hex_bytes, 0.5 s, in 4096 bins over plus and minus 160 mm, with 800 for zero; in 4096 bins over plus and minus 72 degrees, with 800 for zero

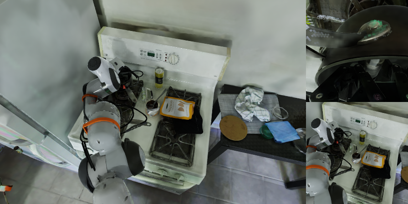R -200 827 711, 19 86 48, -98 13 14, 37. Camera 891, 0 84 54, 100 0 0

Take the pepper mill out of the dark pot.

77E7DD697800800800FFE
